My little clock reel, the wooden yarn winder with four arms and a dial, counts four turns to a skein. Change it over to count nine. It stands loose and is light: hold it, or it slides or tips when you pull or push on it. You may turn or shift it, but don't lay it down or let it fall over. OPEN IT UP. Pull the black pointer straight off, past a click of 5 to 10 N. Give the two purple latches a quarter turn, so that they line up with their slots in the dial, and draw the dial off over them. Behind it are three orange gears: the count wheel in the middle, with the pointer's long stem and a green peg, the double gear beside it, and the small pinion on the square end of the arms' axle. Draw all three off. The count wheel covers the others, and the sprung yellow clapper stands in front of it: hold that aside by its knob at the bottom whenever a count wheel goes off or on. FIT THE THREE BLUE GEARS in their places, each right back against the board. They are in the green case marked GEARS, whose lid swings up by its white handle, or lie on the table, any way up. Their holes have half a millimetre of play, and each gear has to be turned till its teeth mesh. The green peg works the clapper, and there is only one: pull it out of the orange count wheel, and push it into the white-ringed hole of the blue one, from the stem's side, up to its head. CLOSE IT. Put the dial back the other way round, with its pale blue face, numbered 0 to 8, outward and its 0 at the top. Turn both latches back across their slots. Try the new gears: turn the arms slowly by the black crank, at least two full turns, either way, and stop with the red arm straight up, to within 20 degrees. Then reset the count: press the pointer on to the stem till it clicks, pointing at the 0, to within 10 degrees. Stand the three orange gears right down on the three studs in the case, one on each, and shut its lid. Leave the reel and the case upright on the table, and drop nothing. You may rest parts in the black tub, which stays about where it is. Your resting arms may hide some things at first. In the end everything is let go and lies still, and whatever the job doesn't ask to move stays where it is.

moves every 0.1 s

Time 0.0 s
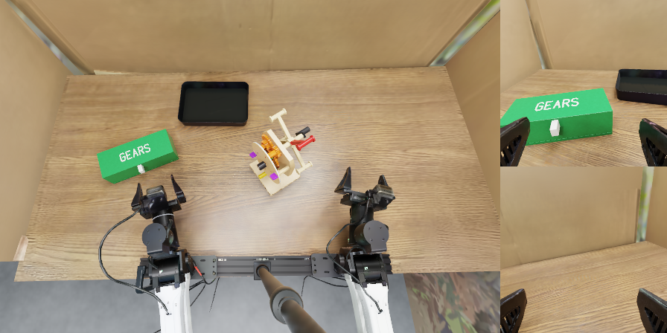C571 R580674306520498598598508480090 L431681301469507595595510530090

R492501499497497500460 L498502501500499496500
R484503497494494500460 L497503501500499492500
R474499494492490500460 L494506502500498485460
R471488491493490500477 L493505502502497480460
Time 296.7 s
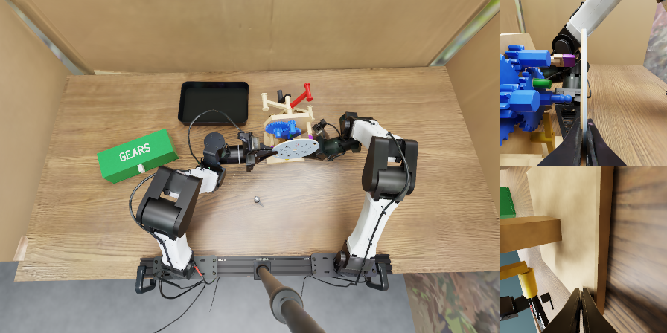C571 R544720335419558495558581505000 L520683325600501508508498400004

R504533481493495489500 L493502507
R504533481493495489500 L494502505
R504533481493495489500 L495502504
R504533481493495489500 L494502504
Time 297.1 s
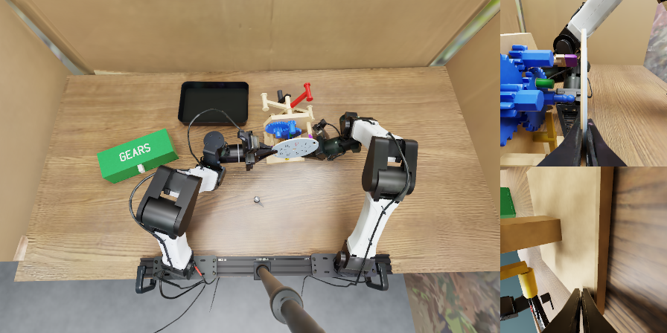C571 R544720335419558495558581505000 L520683325600501508508498400004

R504533481493495489500 L494502504
R504533481493495489500 L496502503
R504533481493495489500 L498501502
R504533481493495489500
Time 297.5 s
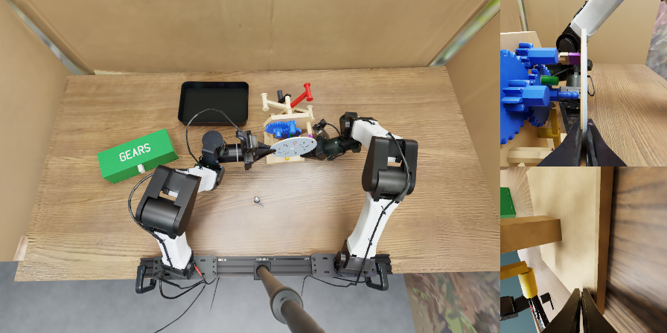C571 R544720335419558495558581505000 L519684326600502509509499400004

R504533481493495489500
R504533481493495489500
R504533481493495489500
R504533481493495489500 L499500501
R504533481493495489500 L498500502
R504533481493495489500 L498500501
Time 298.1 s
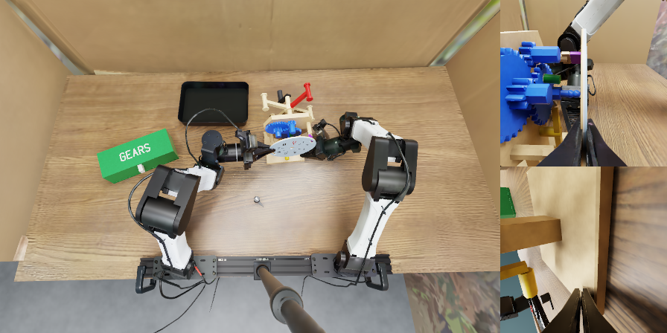C571 R544720335419558495558581505000 L519684326600502509509499400004

R504533481493495489500
R504533481493495489500
R504533481493495489500
R504533481493495489500
R504533481493495489500
R504533481493495489500
R504533481493495489500
R504533481493495489500 L500501503
R504533481493495489500 L500501506
R504533481493495489500 L500501506
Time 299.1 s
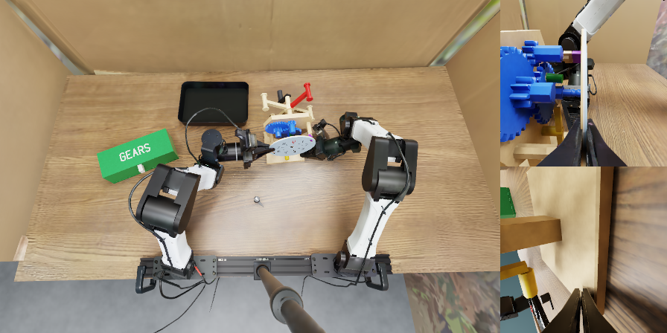C571 R544720335419558495558581505000 L518684327600502509509499400004

R504533481493495489500 L499500507
R504533481493495489500 L499500508
R504533481493495489500 L499500508
R504533481493495489500 L499500509
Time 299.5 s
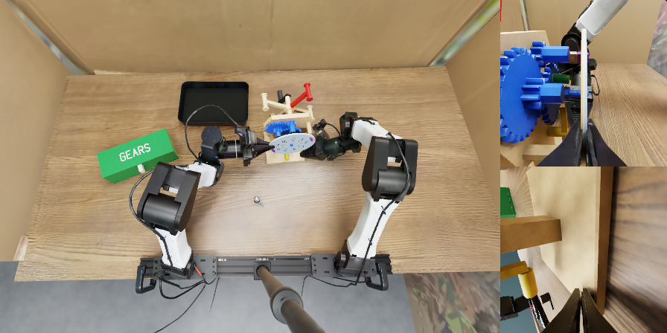C571 R544720335419558495558581505000 L518684329600502508508499400004

R504533481493495489500 L499500509
R504533481493495489500 L499500508
R504533481493495489500 L499500507
R504533481493495489500 L499500508
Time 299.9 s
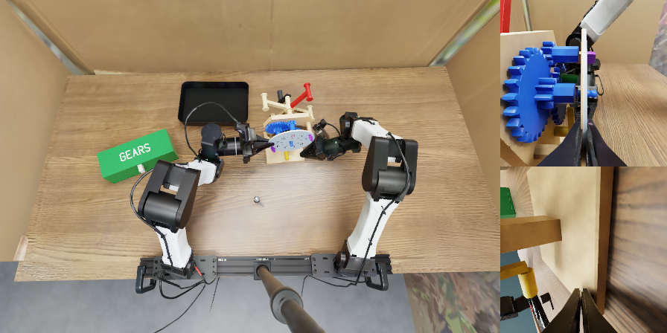C571 R544720335419558495558581505000 L518684332600502509509499400004

R504533481493495489500 L499500508
R504533481493495489500 L499500506
R504533481493495489500 L499500505
R504533481493495489500 L499500505
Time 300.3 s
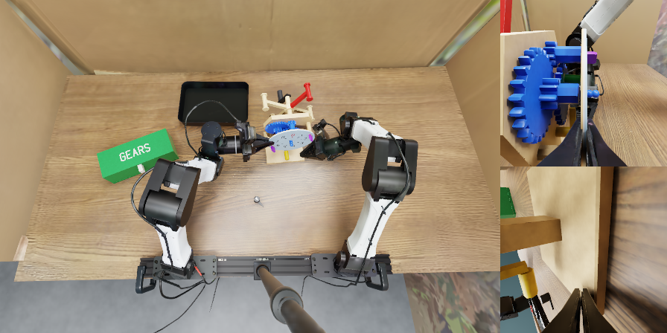C571 R544720335419558495558581505000 L518684333600502507507499400004

R504533481493495489500 L499500504
R504533481493495489500 L499500504
R504533481493495489500 L500500503
R504533481493495489500 L500500503
R504533481493495489500 L500500503
R504533481493495489500 L500500503
R504533481493495489500 L500500503
R504533481493495489500 L500500503
R504533481493495489500 L500500502
R504533481493495489500 L500500502
R504533481493495489500 L499500502
R504533481493495489500 L500500502
R504533481493495489500 L500500502
R504533481493495489500 L499500502
R504533481493495489500 L499500502
R504533481493495489500 L500500502
R504533481493495489500 L500500502
R504533481493495489500 L500500502
R504533481493495489500 L500500502
R504533481493495489500 L500500502
R504533481493495489500 L500500502
R504533481493495489500 L500500502
R504533481493495489500 L500500501500499500516
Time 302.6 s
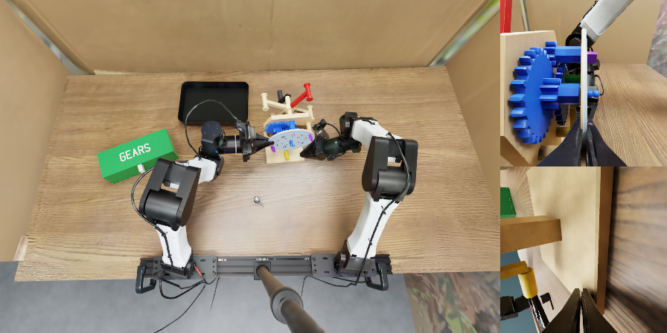C571 R544720335419558495558581505000 L518684333600502507507499400006

R504533481493495489500 L500500501500499500516
R504533481493495489500 L500500499500500500512
R504533481493495489500 L501500494500504500500
R504533481493495489500 L493500493500504500500
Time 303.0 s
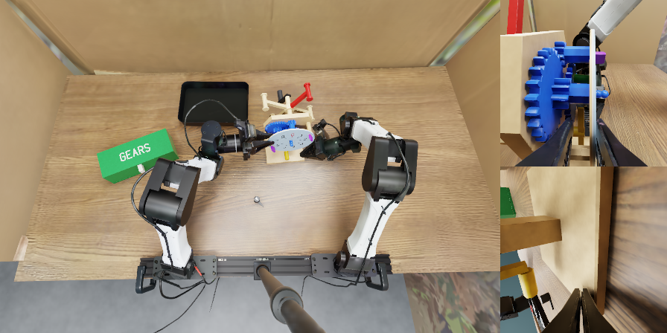C571 R544720335419558495558581505000 L518684335599502511511499401020

R504533481493495489500 L485500492500504500500
R504533481493495489500 L475500490499503500500
R504533481493495489500 L467500489
R504533481493495489500 L471498483497496500512
